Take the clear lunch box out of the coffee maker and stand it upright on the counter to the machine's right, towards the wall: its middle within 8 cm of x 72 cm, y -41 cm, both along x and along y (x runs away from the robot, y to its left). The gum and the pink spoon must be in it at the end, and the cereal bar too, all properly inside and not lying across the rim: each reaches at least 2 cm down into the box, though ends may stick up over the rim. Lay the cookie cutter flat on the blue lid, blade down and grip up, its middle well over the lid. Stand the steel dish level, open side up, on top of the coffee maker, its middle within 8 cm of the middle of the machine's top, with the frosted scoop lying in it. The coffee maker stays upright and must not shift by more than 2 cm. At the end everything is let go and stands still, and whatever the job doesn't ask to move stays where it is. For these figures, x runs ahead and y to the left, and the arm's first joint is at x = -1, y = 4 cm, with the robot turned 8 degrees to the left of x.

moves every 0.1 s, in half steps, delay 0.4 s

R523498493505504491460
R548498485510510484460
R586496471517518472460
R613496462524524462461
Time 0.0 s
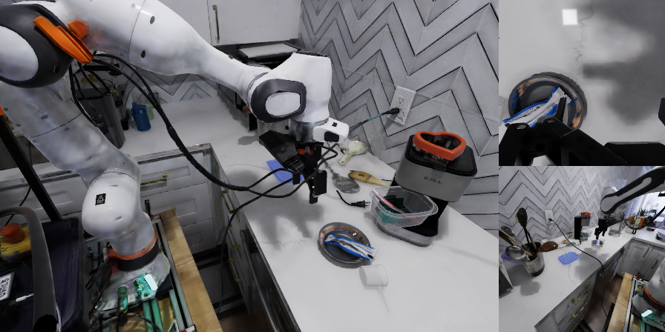C535 R535613373505600493468509594088e418515360

R632496455527528456471
R641498451530530452482
R644498449530530452491
R646498448529530450500
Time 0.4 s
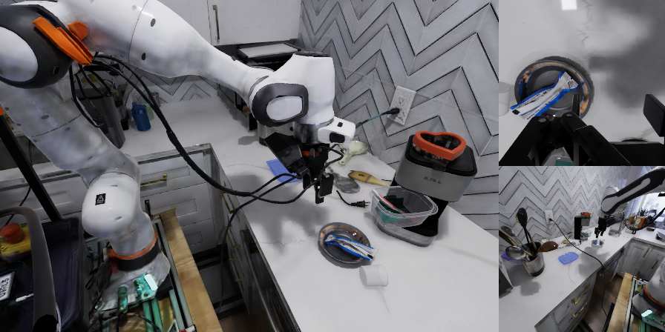C535 R543612371514599497473507596060e419515359

R641496451526528454500
R637494457523524455500
R617494467518518464500
R600494473512514470500
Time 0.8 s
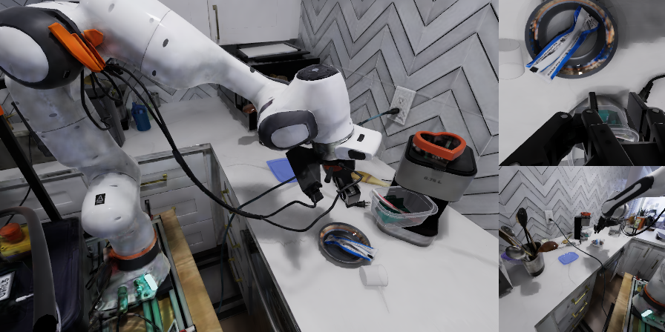C535 R564611365539592508490496599036e427515360

R570494484505508482500
R545494491499504489500
R527492496497502495500
R517490498
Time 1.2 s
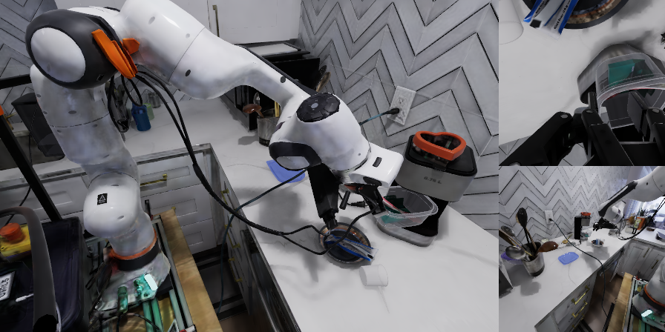C535 R581610358559580514501482598036e437517363

R511492499
R510494497
R508496498
R506498499
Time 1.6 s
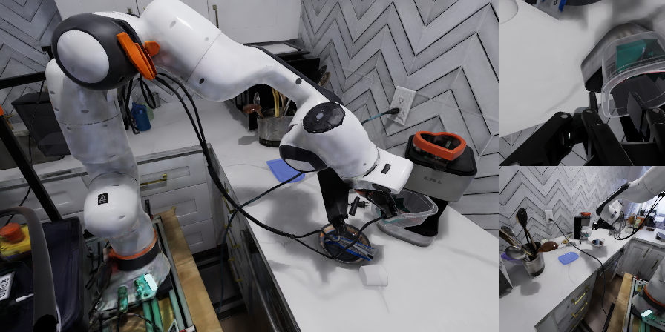C535 R587611357563577513503481598036e443519365

hold
hold
hold
hold
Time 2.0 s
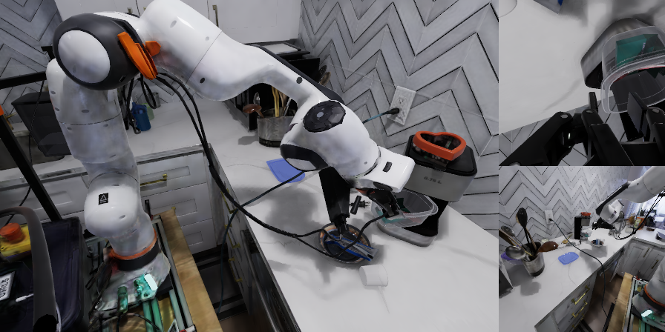C535 R588610357564576513503481598036e443519365

hold
hold
R511512504
R521526506502498499500
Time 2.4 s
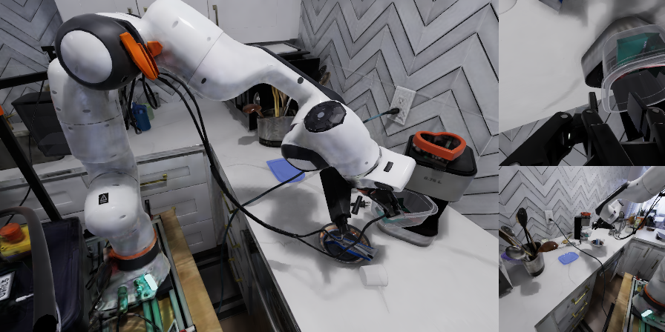C535 R588610357564576512503482598036e444519365

R530538507
R537546508
R543548510
R545546509
R535532503
R523518498
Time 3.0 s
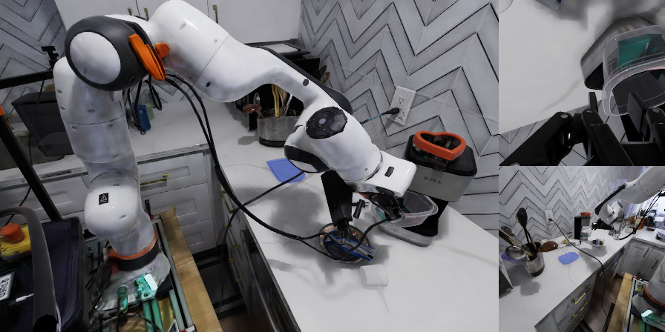C535 R590613357565575513502481598036e447520367

R515506495
R508498494
R505496496
R501496497
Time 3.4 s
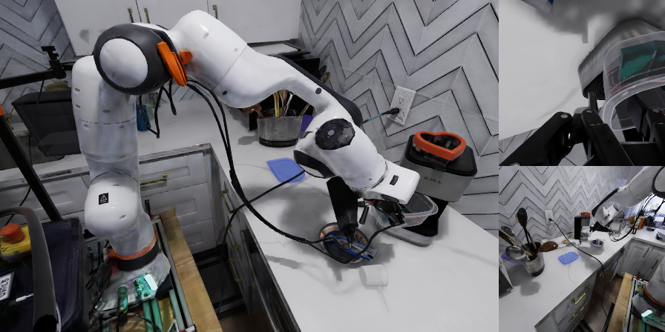C535 R595620359564576513502481598036e454523369

hold
hold
hold
hold
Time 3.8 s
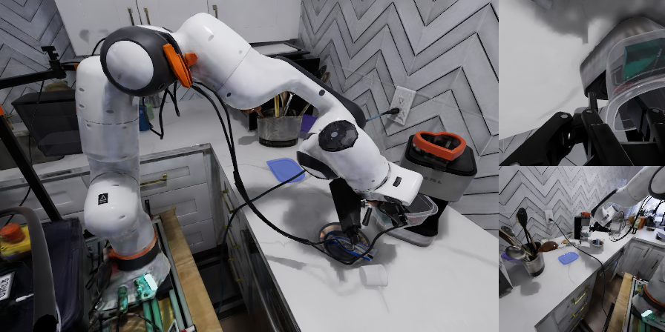C535 R596619359564575513502481598036e455524370

hold
R498498501500498500464
R498498501500498500464
R498498501500498500467
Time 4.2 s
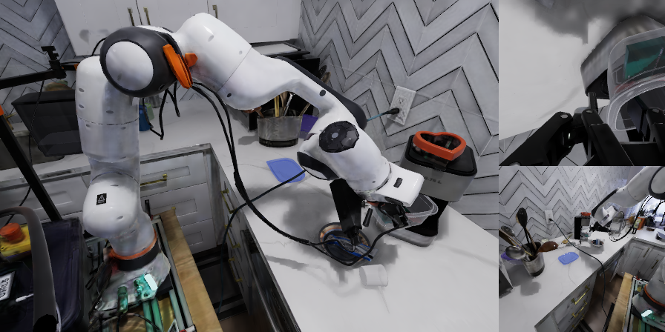C535 R597620358564575513502481598036e455524369

R498498501500498500477
R498498501500498500488
R498500501500500500492
R498500501500500500492
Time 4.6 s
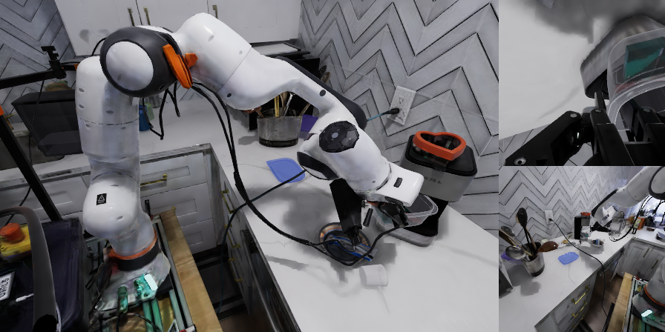C535 R597619358564575513502481598013e455524369

R498500501500500500492
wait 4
R496488482
R494476465
R490476425
R485480392
R493486363501504502492
R503488352501508502492
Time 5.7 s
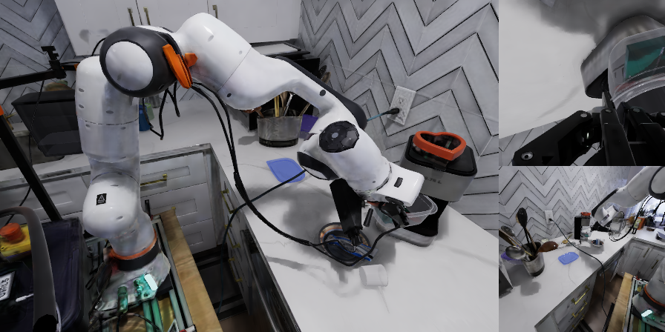C535 R597619358565575513501482598008e455524369

R536492351501522502492
R567496354501532502492
R591532367501540502492
R606568379500544504492
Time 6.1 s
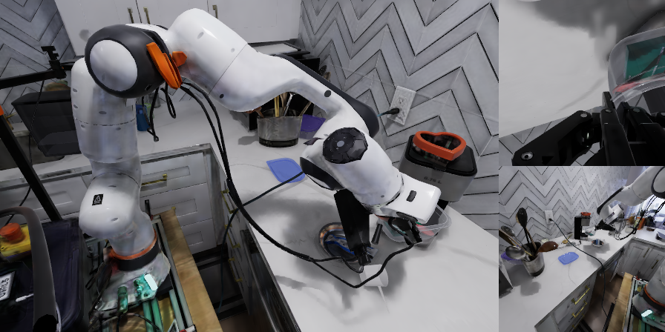C535 R595616342565575512503482598008e454523365

R594594410498538505492
R580602432497530504492
R559586458496520502492
R543566474497514499492
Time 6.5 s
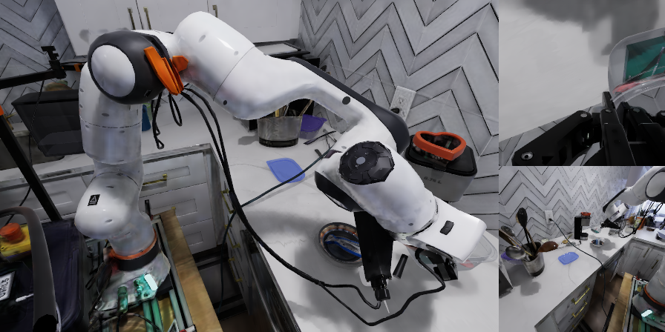C535 R600614320567574504517480596008e460526362

R531536485498510496492
R524514490498506496492
R521502492
R516500492
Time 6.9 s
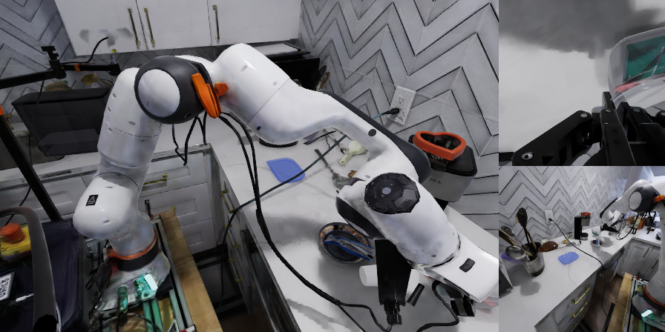C535 R608629311564577495530481594008e473536362

R514502493
R513504494
R513506494
R509506496
